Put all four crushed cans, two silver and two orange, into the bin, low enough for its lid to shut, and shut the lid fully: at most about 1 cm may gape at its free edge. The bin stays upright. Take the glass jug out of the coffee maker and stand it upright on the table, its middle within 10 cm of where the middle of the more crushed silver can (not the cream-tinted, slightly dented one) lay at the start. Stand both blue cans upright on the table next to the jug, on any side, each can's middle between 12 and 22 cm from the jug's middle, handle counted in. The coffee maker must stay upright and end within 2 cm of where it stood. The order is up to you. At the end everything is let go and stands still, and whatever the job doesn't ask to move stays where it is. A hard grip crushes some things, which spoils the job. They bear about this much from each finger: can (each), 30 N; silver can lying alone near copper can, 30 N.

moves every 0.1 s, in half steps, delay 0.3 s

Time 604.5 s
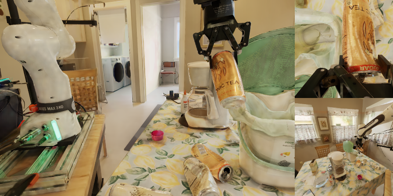C516 R557511365513599498405512529058e437413393

R617518494539502514500
R609524494536502514500
R604544497534502515500
R600562502534504518500
R590570506531504518500
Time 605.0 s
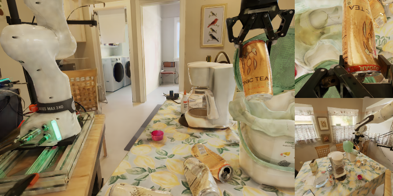C516 R575508364510597521406503534058e455422387

R579584505528506520500
R571594505526510520500
R562600504525514523500
R545578503519512518500
R538580501516514518500
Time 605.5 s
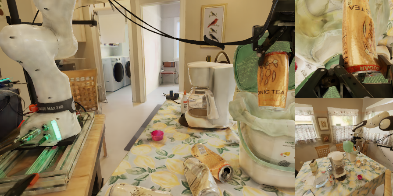C516 R589518366504593538407490535058e473437380

R531584502514514519500
R531594505517516522500
R524578503514514519500
R520586498514516517500
R516592497513516515500
